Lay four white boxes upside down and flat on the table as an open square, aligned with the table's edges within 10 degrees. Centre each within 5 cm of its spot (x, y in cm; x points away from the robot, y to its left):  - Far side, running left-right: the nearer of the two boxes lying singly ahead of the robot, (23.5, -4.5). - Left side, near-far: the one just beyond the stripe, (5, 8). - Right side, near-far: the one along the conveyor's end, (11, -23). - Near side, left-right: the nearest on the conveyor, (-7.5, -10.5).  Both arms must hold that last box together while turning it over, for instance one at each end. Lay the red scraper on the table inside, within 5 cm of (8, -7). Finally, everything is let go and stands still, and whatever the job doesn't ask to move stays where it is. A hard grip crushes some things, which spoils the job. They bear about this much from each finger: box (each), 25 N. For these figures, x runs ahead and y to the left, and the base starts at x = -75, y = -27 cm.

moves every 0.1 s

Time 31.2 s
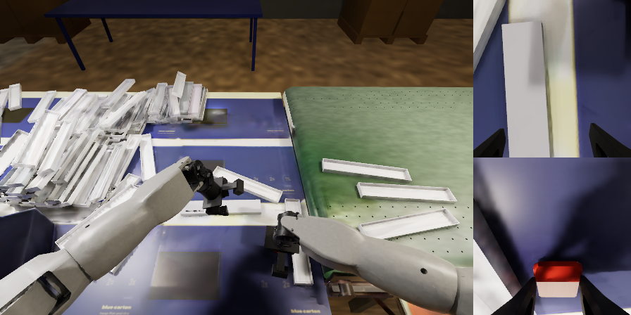C547 R538694330503598518402499520037e626622262 L495676360542590507496510401072e410621267 E500547

R500500500500500500492
R501500500500500500493
R500501499
hold
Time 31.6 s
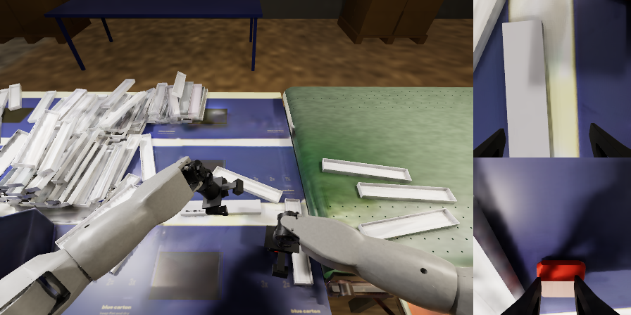C547 R538693331503598518402500520029e626622262 L495676360542590507496510401072e410621267 E500547

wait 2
R500495500
R500490500
R500486500
R499485501
R500487502
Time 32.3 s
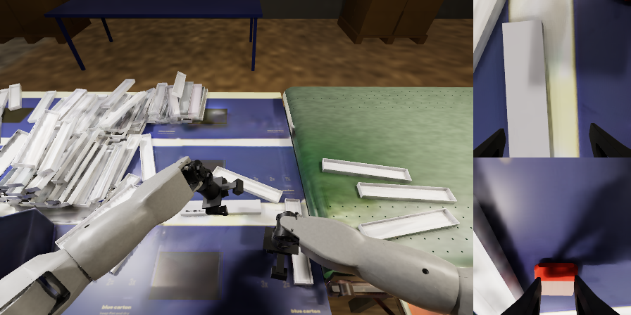C547 R537691328502599516402499519029e626622262 L495676360542590507496510401072e410621267 E500547

R502488503
R502488503
R501489504
R500489505
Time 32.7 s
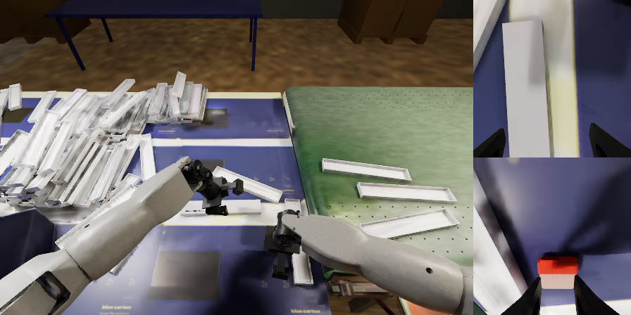C547 R537689328503599516402499519029e627621262 L495676360542590507496510401072e410621267 E500547

R501489504
R501491504
R501493504
R501495503
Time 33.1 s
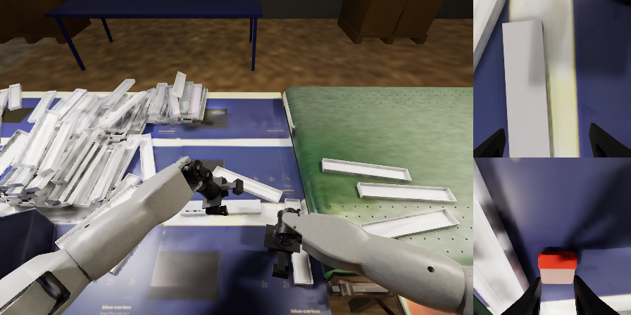C547 R537688328503599516402499519029e627621263 L495676360542590507496510401072e410621267 E500547

R501495503
R500496503
R500498502
hold
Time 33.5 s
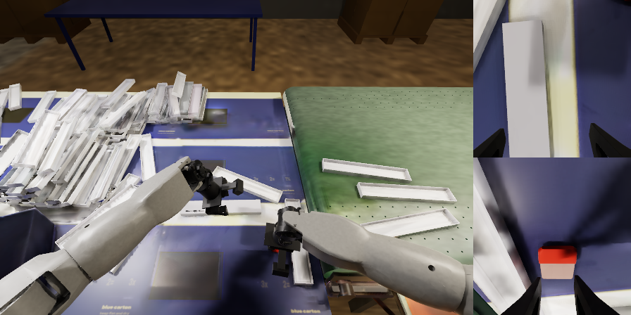C547 R537686329503599517402499520029e627620263 L495676360542590507496510401072e410621267 E500547

hold
hold
R500500500500500500531
R500500500500500500531
R500500500500500500518
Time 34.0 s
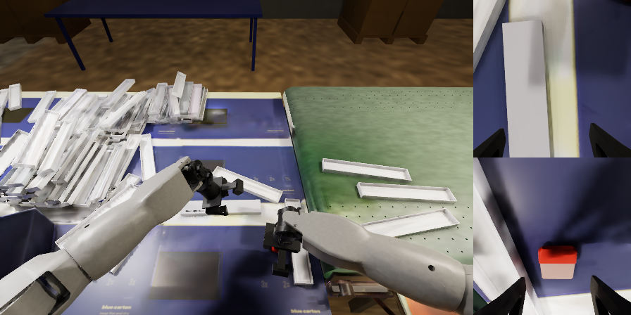C547 R537686329503599517402499520057e627620263 L495676360542590507496510401072e410621267 E500547

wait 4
R500501500
R500502501
R500508503
R500512504
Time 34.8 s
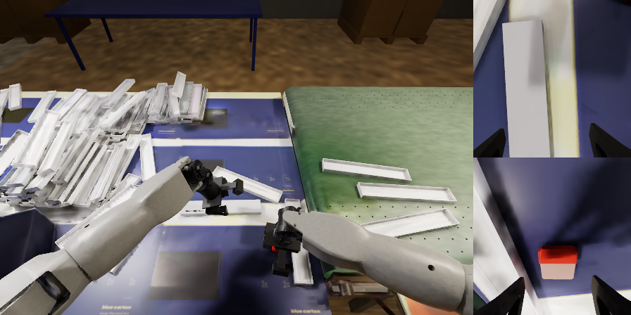C547 R538687330503599517402499520058e627621263 L495676360542590507496510401072e410621267 E500547

R501516504500499500500
R501518503
R499516500
R499512499
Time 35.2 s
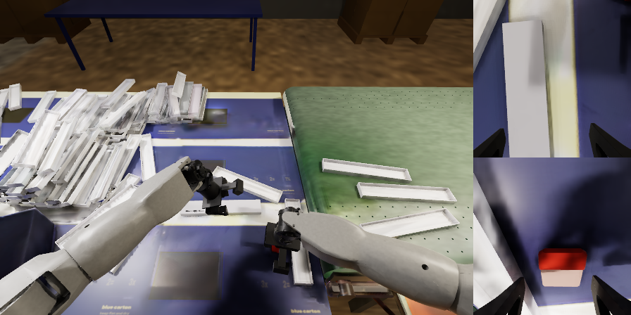C547 R539692332503598518402499520058e627621263 L495676360542590507496510401072e410621267 E500547

R498509498
R499509497
R499506498
R499504498
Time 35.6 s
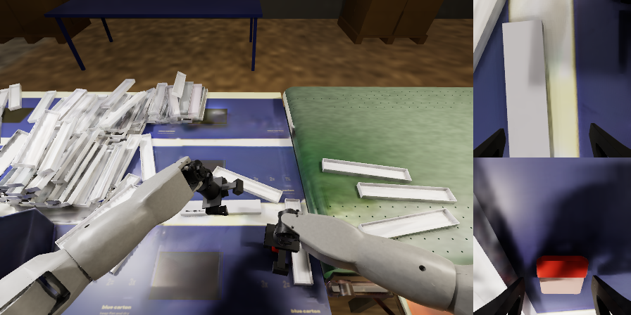C547 R539694332503598518402499520058e626622263 L495676360542590507496510401072e410621267 E500547

R499503498500500500495
R498503498500500500495
R499502498500500500492
R500501499500500500492
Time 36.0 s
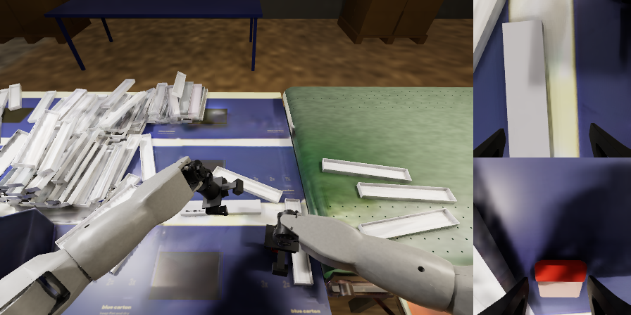C547 R538695332503598518402499519049e626622263 L495676360542590507496510401072e410621267 E500547

R500500500500500500492
R501500500500500500492
R500500500500500500492
R500500500500500500492
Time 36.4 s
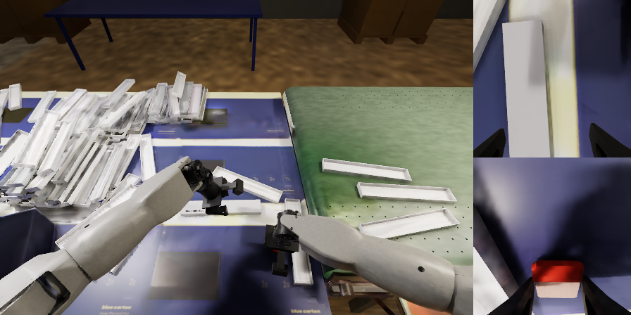C547 R538695332503598518402499519041e626622263 L495676360542590507496510401072e410621267 E500547

R500500500500500500495
R501500500500500500495
R500495500500500500506
R500490500
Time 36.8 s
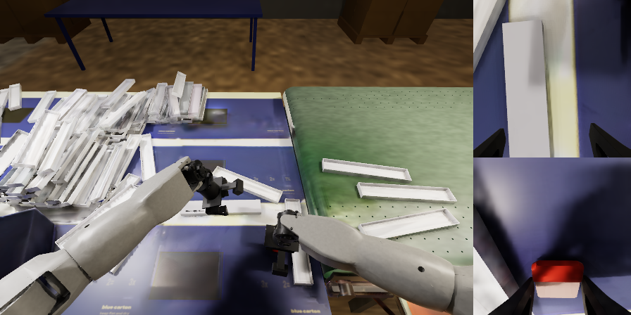C547 R538694332503598518402500519041e626622263 L495676360542590507496510401072e410621267 E500547

R500482501
R499475501
R500479502
R502485505
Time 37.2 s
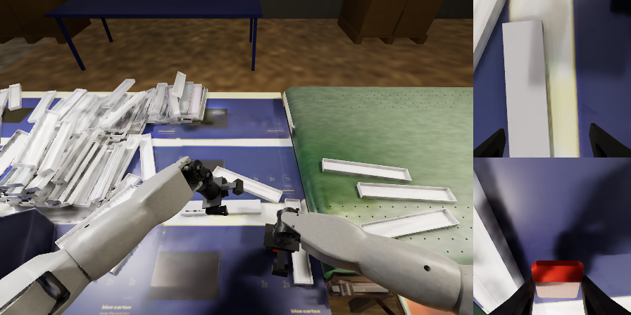C547 R537689330503599517402499519041e627621263 L495676360542590507496510401072e410621267 E500547

R501492503
R500496501
R500497501
R500497502
R500497502
R500497502
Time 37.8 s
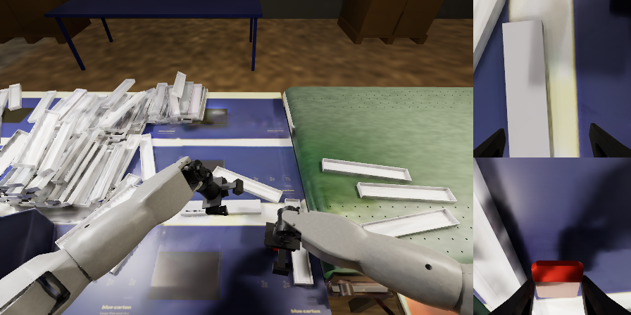C547 R537688330503599517402500519041e627621263 L495676360542590507496510401072e410621267 E500547

R500498501
hold
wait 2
R495500499500502500500 L496497498501501498500
R490500499500503500500 L493494495502501496500
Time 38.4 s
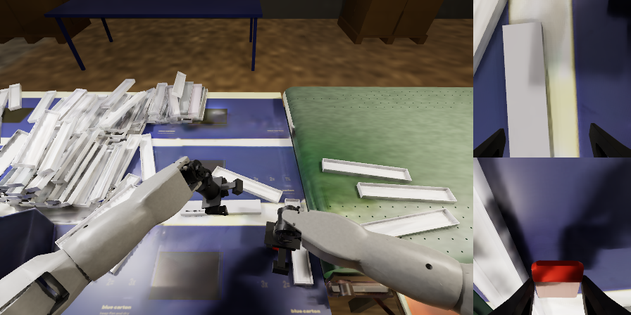C547 R538687331504598517402500521041e626621264 L495675360544589507496510401072e408621265 E500547

R478500497500506500500 L483490490504501492500
R467501494500508500500 L477487485505502489500
R458502493500509501500 L472487480506502487500
R457502492499510501500 L470487478506502487500
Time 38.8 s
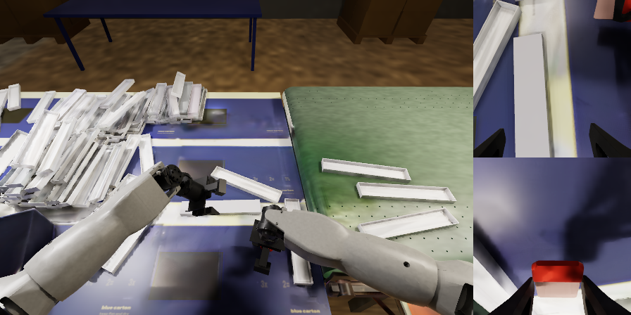C547 R524686330506598517405500532041e615625268 L484667355560579515497521402072e397620253 E500547

R459503491499510501500 L470488477505502487500
R459503491500510501500e467509510 L472487477505503487500
R459503491500510501500e467506512 L473486479506503486500
R461502493499510500500 L472487479506502486500
